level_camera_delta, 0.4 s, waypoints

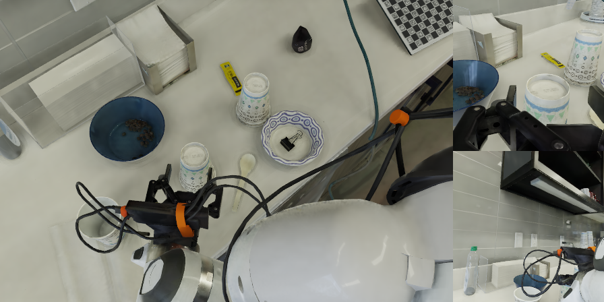R -74 746 333, 9 22 97, 100 0 -9, 81. Camera 882, 0 89 45, 100 0 0

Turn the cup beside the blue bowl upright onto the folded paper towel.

R503518524501500500492
